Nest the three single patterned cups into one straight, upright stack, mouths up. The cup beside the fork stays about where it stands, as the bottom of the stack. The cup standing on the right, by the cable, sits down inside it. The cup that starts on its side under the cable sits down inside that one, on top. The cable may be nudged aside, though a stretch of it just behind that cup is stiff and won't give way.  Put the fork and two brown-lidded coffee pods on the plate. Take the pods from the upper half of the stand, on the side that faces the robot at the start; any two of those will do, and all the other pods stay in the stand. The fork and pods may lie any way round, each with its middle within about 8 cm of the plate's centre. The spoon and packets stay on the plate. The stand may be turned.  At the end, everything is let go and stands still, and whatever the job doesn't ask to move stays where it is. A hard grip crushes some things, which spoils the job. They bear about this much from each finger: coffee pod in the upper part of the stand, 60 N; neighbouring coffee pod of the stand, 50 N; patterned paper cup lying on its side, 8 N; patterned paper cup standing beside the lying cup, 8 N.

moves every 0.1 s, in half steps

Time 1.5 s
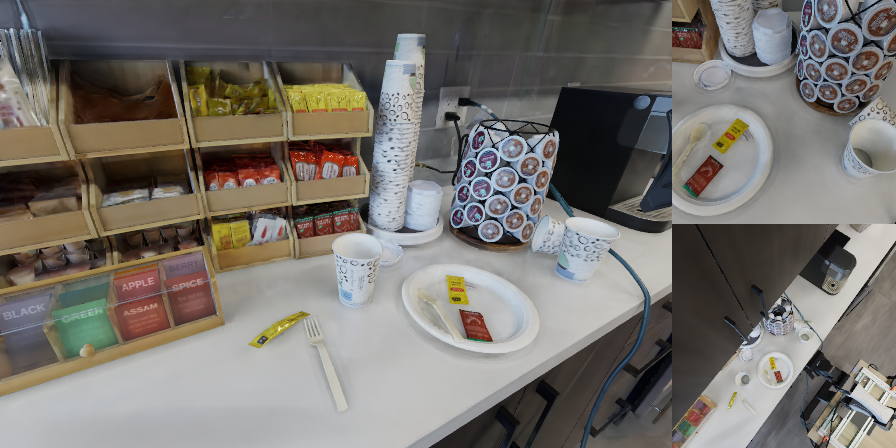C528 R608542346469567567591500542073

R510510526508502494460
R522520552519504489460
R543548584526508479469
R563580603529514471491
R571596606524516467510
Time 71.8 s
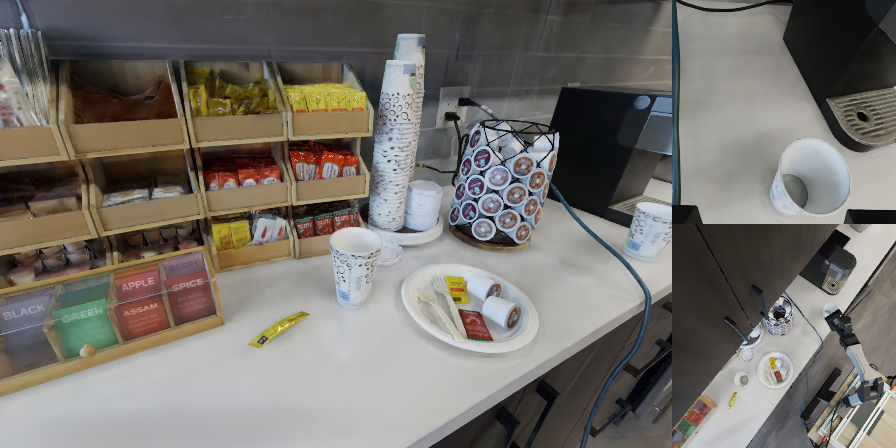C528 R670562392508558581596474509029

hold
hold
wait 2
R500506524
R499510545
R497520579
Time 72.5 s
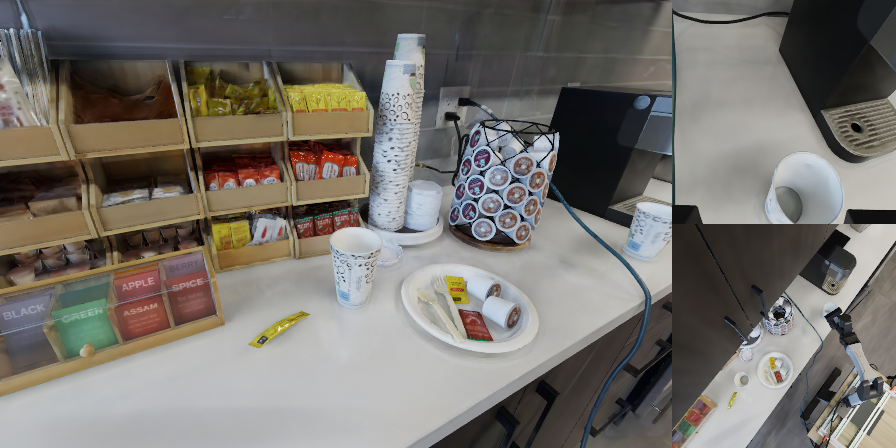C528 R671559397508555583596472508029

R494542597
R496572586492502502500
R497590565488502503500
R502596532488504503500
R506588522493504503500
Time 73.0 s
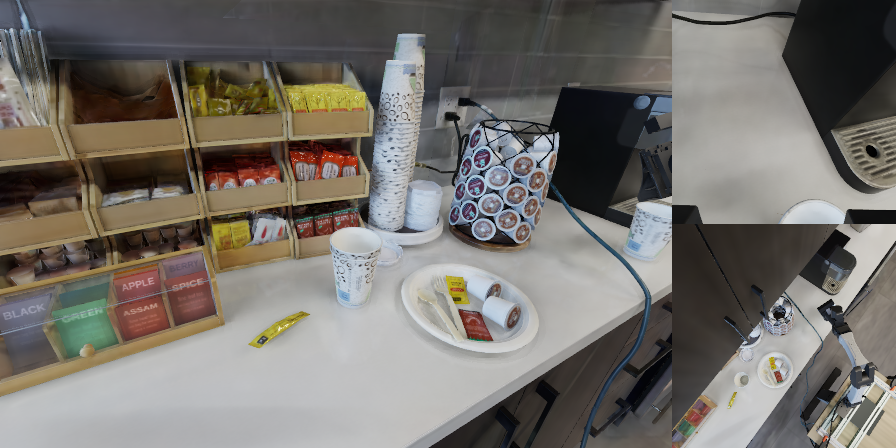C528 R670566411508556582595472510029

R508574512
R510566507
R507564501
R505562497493504503500
R504558494491504504500
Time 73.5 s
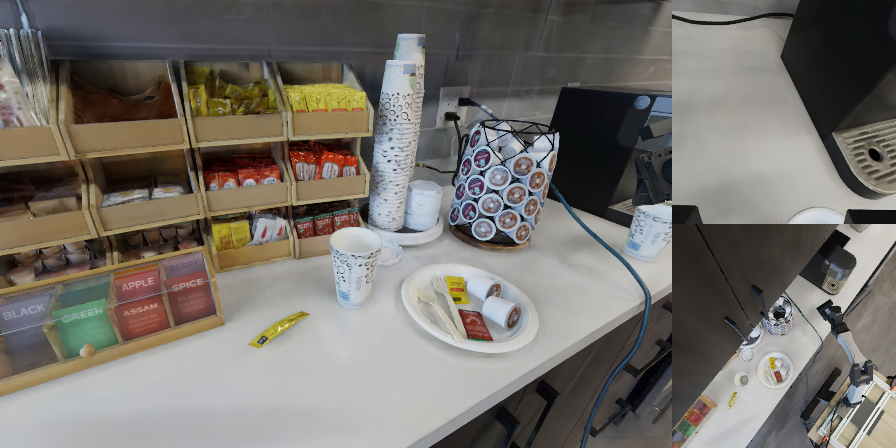C528 R671570413508554584595471509029

R506556493491504504500
R505554491491504504500
R505554491491504504500
R503552492491502504500
R503538492493502503500
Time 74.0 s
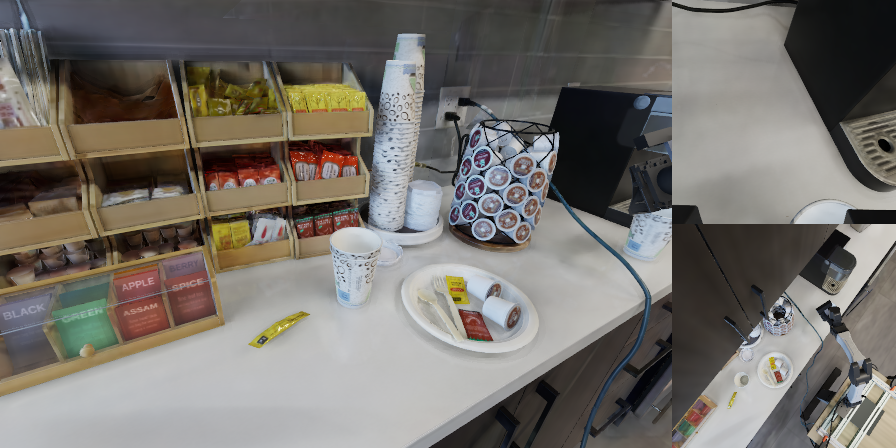C528 R670575413508556582596473509029

R501516497
R503494501
R503488503
R503488503
R503488503
R503490501
R503490501
R501490502
R501490502
R499490503
R499490503
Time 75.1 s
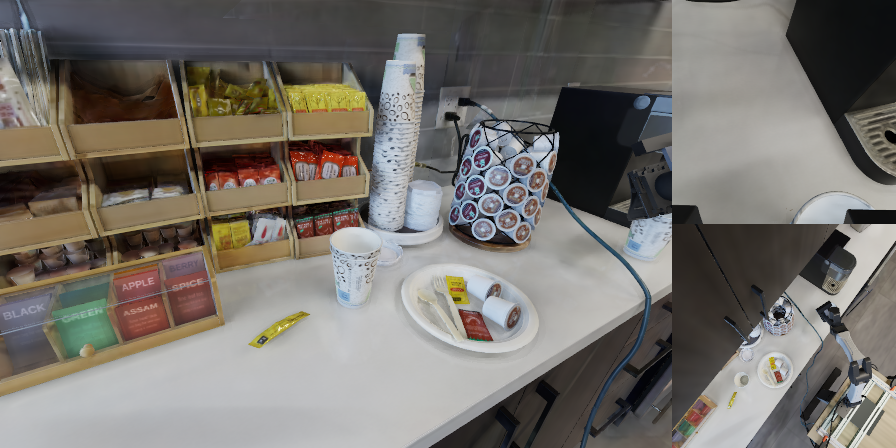C528 R671578412508558581596474509029

R499490503502500499478
R499490503502500499478
R499490503502500499489
R498492501
R498492501
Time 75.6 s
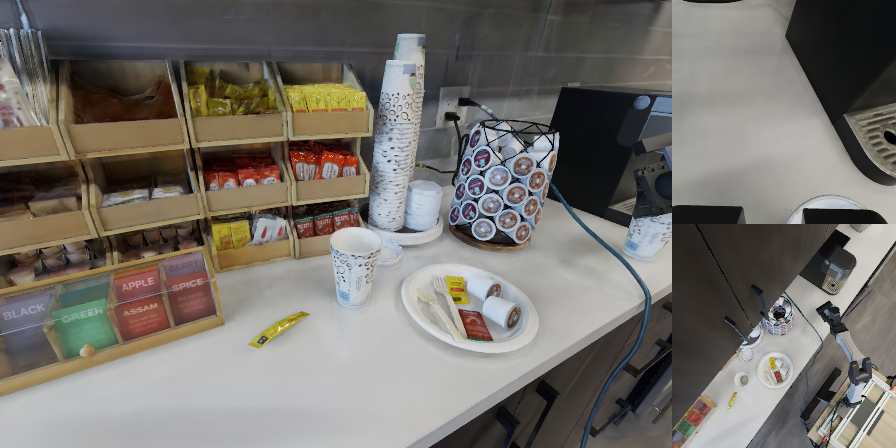C528 R671578412508558581596474509006

R500492500
R498466496
R499438494
R487396477500496500500
R476366463500494500500
R436366437500486500500
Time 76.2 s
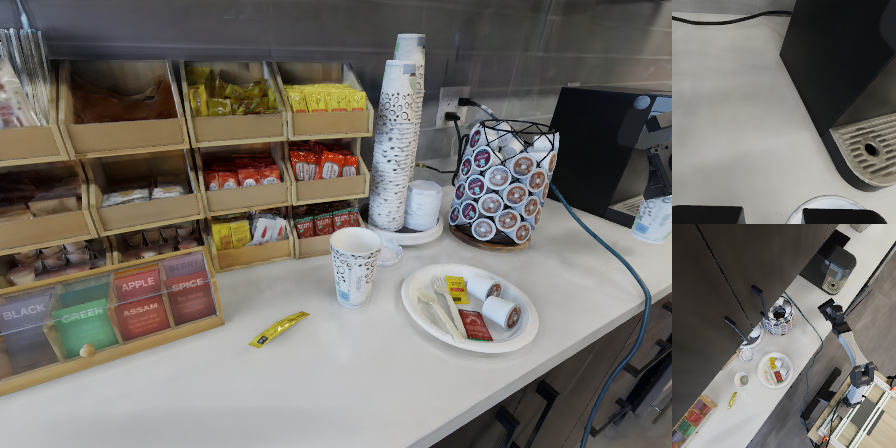C528 R670562411508555583596473508006

R401388420501478502500
R364432406495470503500
R344476400488466503500
R342508401481466502500
R350518404479466503500
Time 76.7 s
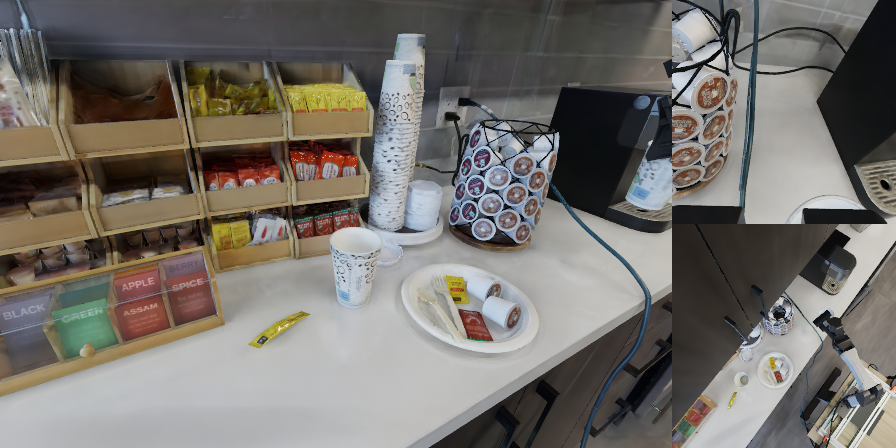C528 R645541396493549587593471524006

R352514408483466501500
R354504409486468502500
R350502413489466501500
R348504418489466501500
R349516426488468499500
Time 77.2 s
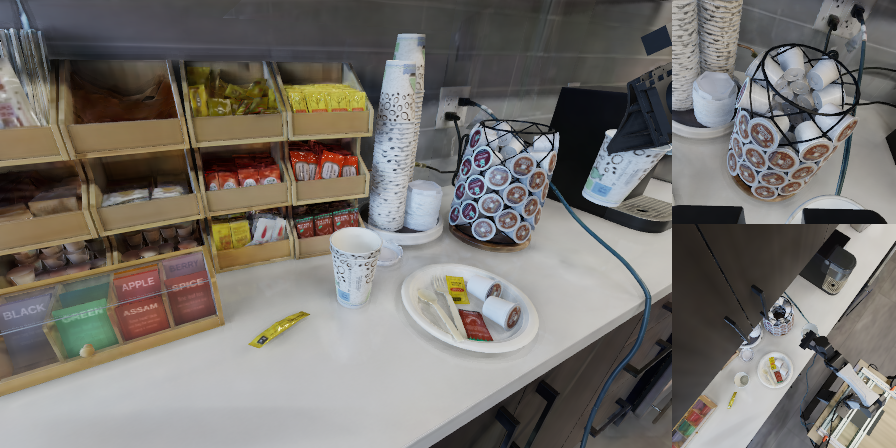C528 R612534381470549582584473547006

R350526433488468497500
R349528440489468496500
R347524450492468497500
R343524460495466498500
R339530466495466498500
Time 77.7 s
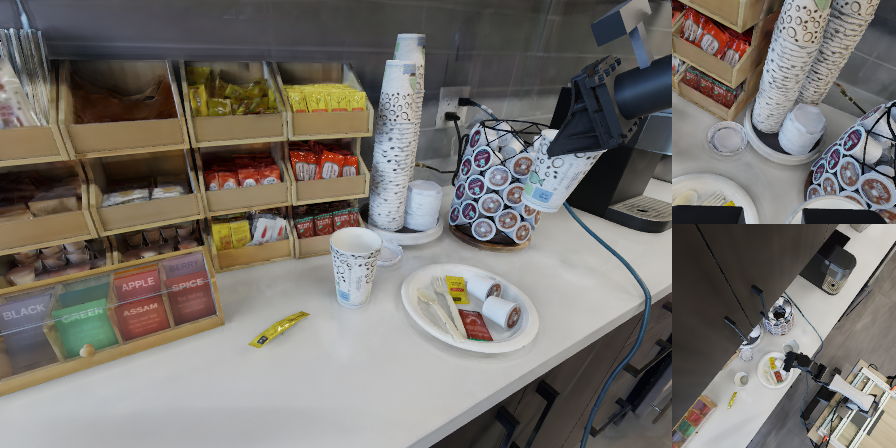C528 R582532370452549573571473565006

R338536469494466496500
R332532470497464497500
R339524471499466498500
R350524470499466498500
R382524478498472496500
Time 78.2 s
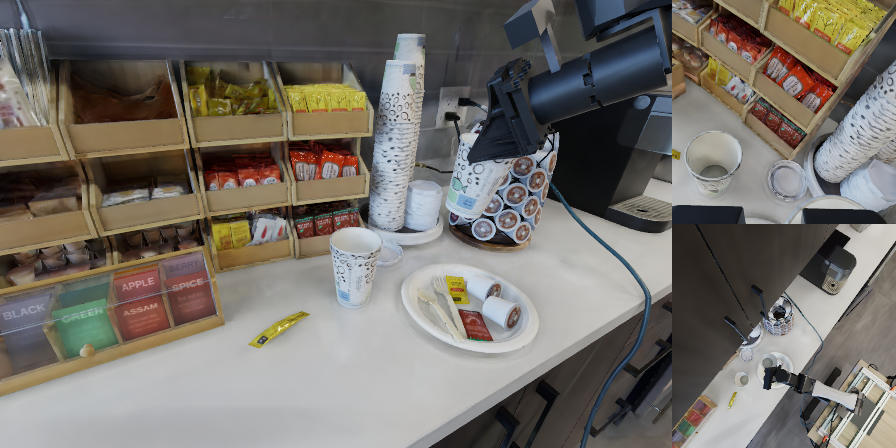C528 R548533364435547559553473580006

R410528482497476495500
R450534488495484494500
R475540489494490492500
R487544491493492490500
R490544492493494490500
R490542492493494490500
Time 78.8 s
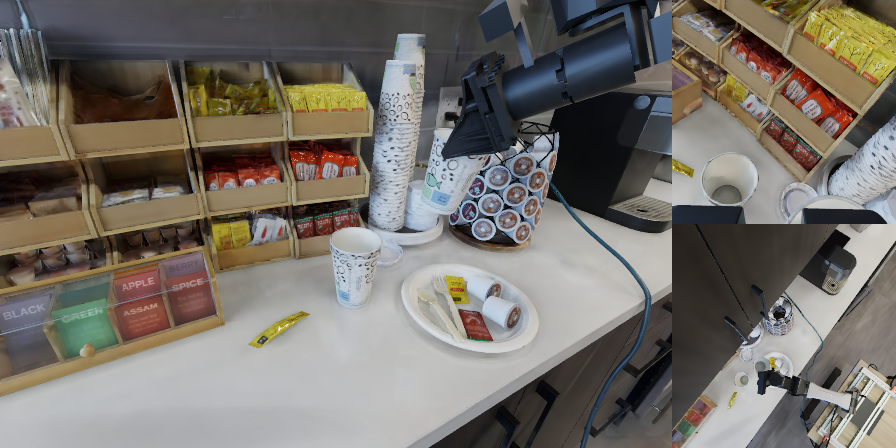C528 R540532363431546556549473583006

R488542492493494490500
R490540492494494492500
R492530493495494494500
R497514495
R499504498
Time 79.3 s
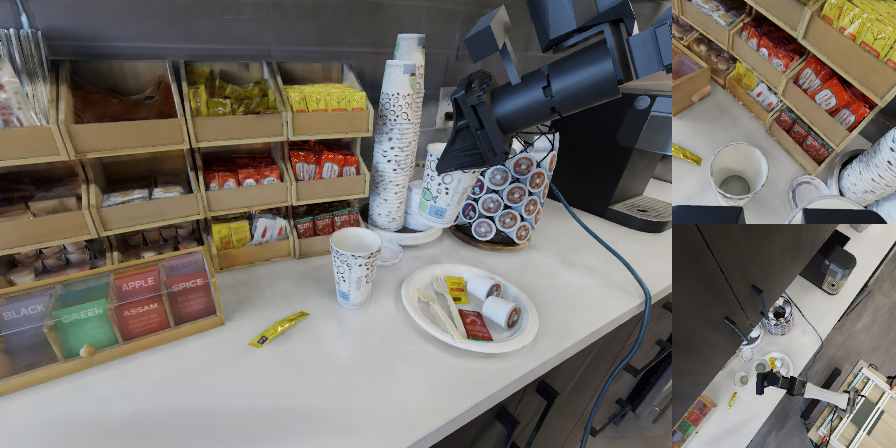C528 R539537362431550553545473585006

hold
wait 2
R474504497501494502500
R448506493502488504500
R408508487503478507500
R382504482505470511500
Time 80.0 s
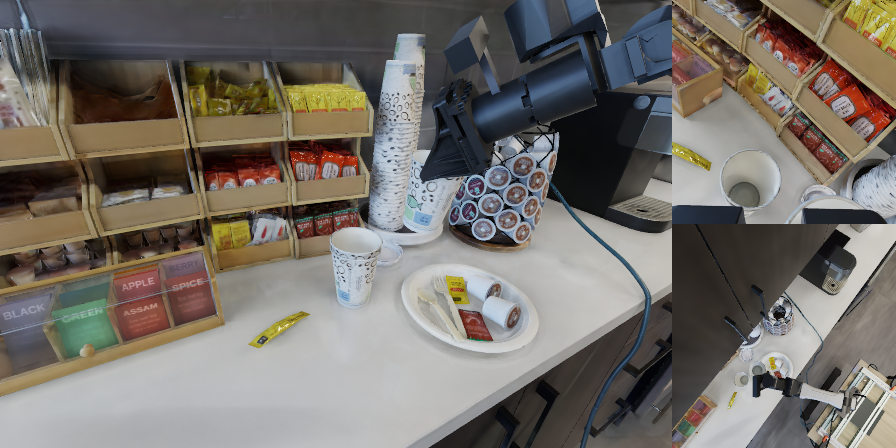C528 R530540361428551547540474588006

R375496483507470515500
R383490486507472515500
R408486492506482513500
R429488495505490511500
R461500496502496504500
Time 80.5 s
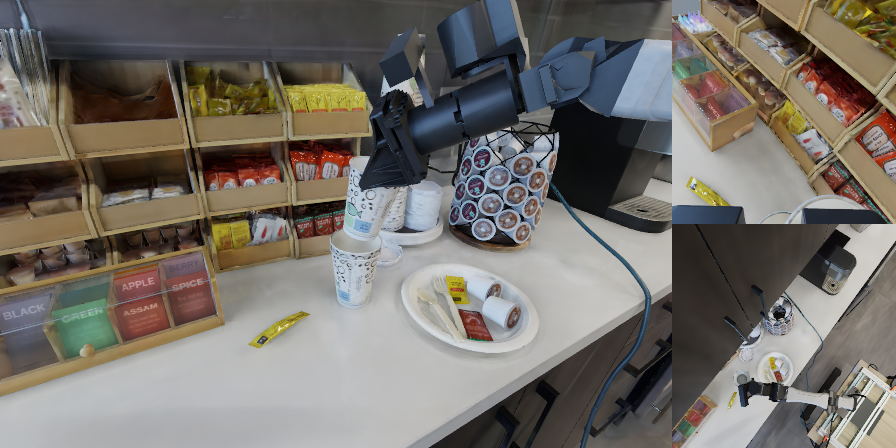C528 R511542358419545538528474592006

R478512499
R490522502498502496500
R495526504
R495528504499502494500
R495530504499502494500
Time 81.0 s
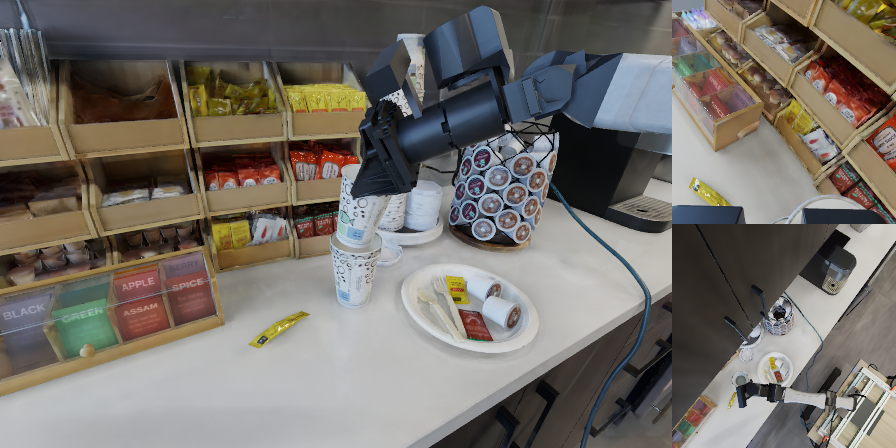C528 R508546358419546536527474593006

R492546506498502492500
R490558507499502489500
R490570507499504487500
R488576508498504486500
R490572507500504487500
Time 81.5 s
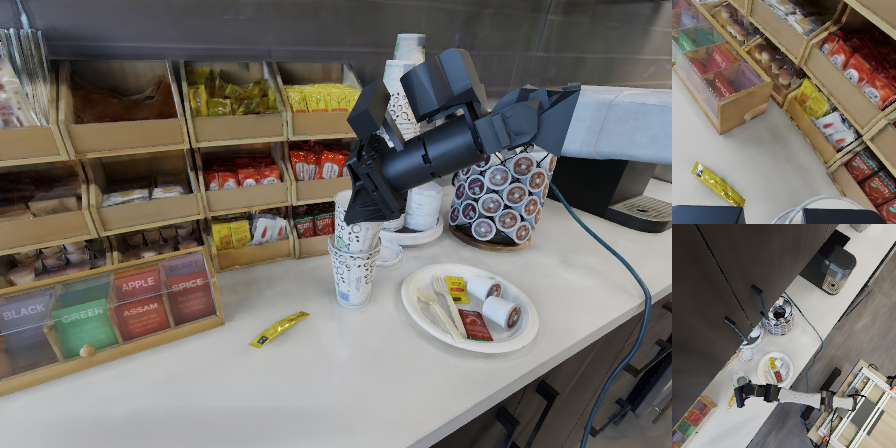C528 R506558357422553534524475594006

R493564508501504488500
R495550509502504490500
R497542508501504493500
R498532510502504495500
R498522510
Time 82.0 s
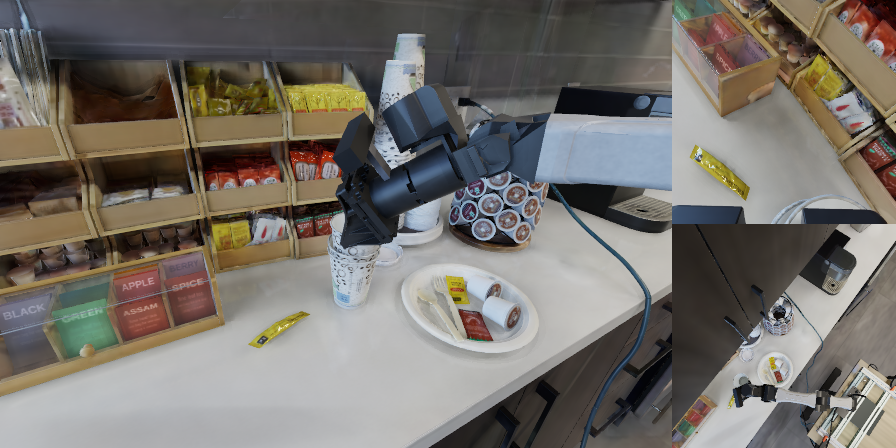C528 R505567357425558533522475594006

R500510509
R499504507
R499502507
R499502507
R499502507
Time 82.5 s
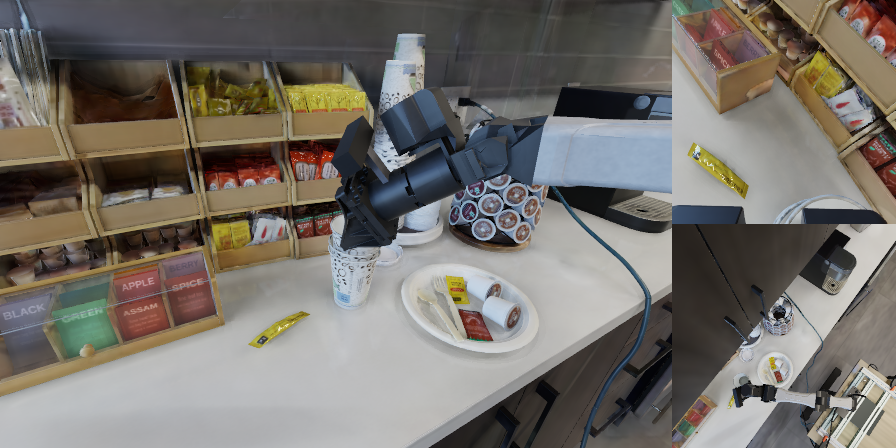C528 R505567358426558534523474594006

R498502505
R498502505
R497500503
hold
hold
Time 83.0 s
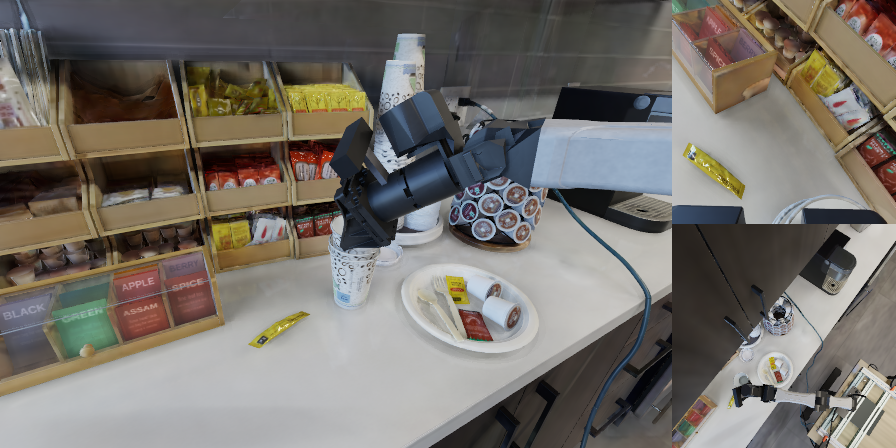C528 R505568358426558535524473593006

hold
hold
hold
R500498500500500500514
R500500500500500500514
R500498500500500500509
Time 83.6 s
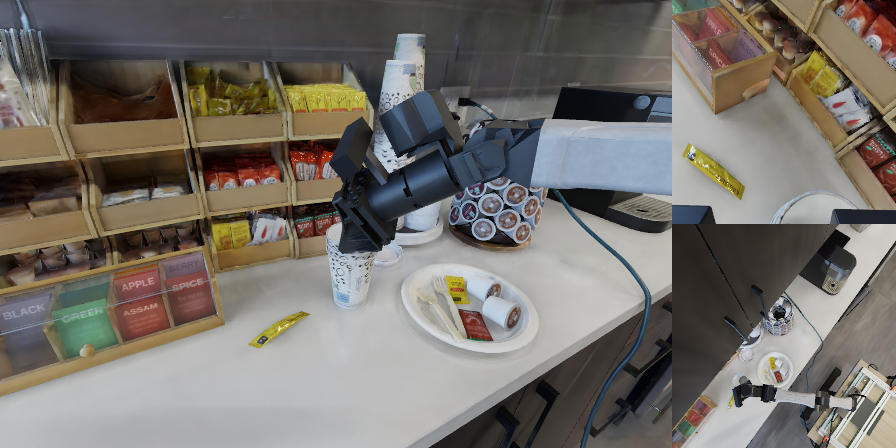C528 R505568358426558535524473593022

hold
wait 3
R508470490
R516440477498500501500
R540404464494502507540
R564368453490506511540
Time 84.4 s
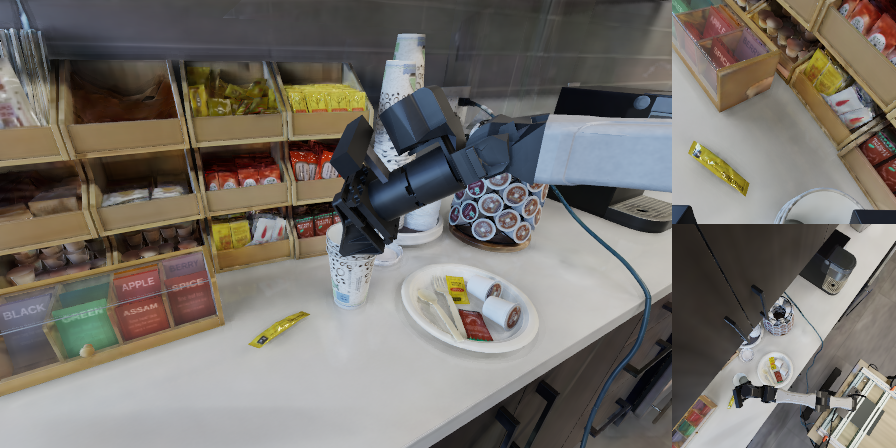C528 R505567357427559534523474594032

R609364445480512518540
R639370447471516522520
R652408452465518520506
R647438470465520519500
R615472482471516513500
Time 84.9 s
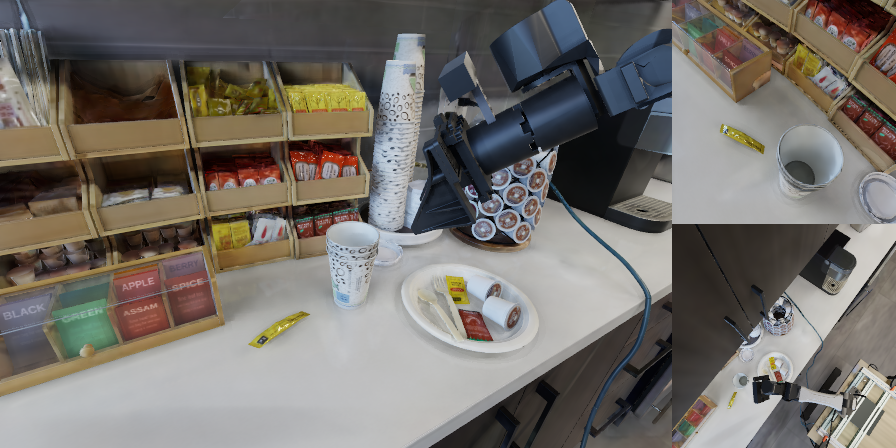C528 R532549348427559534535491593074

R584490481475510507500
R544492482484504508500
R524488480489500505500
R517484479492498506500
R514476483496498506500
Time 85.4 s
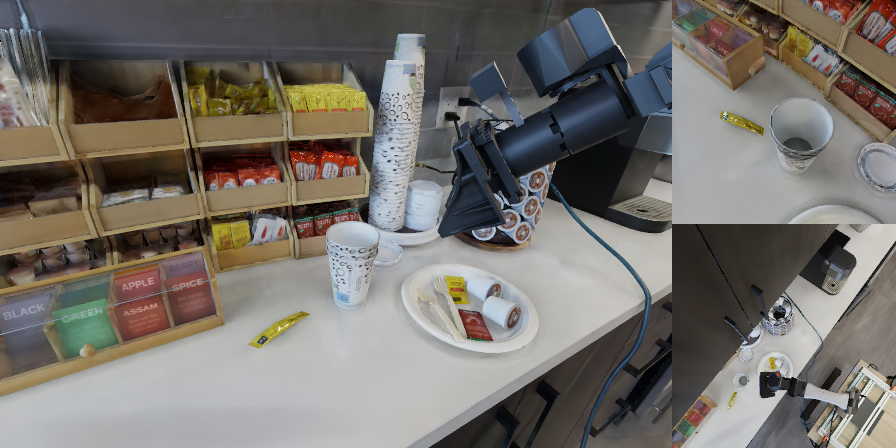C528 R539551348427561532539498592074

R514476483496500506500
R515476484496500506500
R512478488
R507484492
R505498497
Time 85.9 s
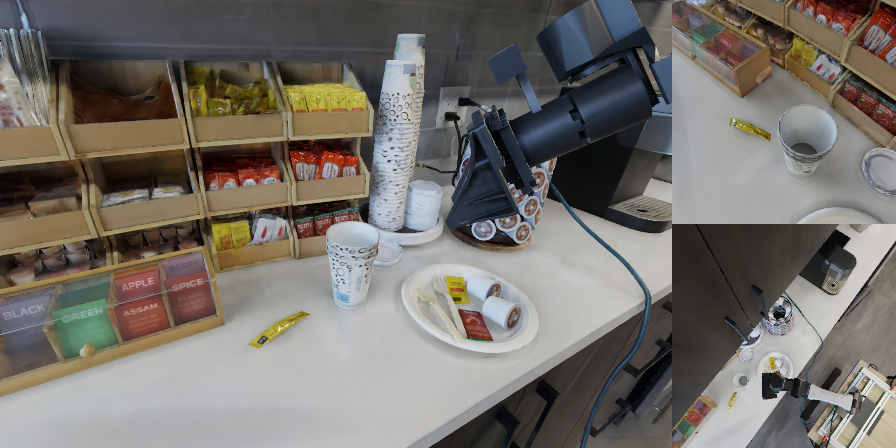C528 R540546346425558531538500592074

R504510500
R505514502
R503510503
R502506504
R501504502
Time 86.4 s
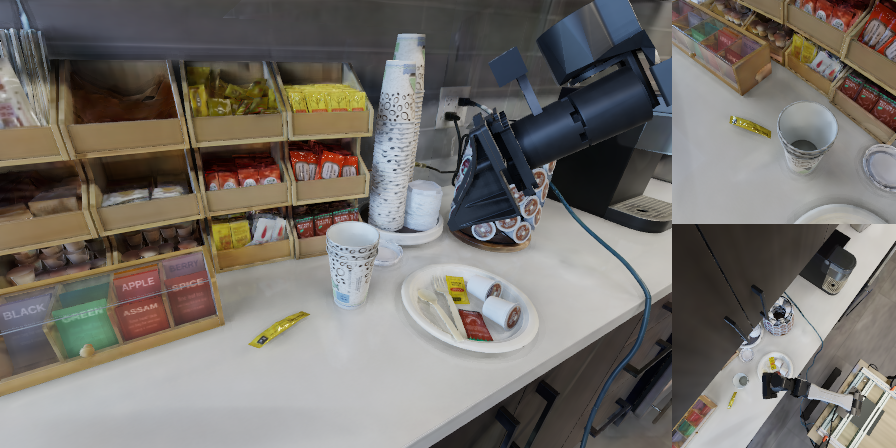C528 R540547346425559531539501592074

R498504501
hold
hold
hold
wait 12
R501496502
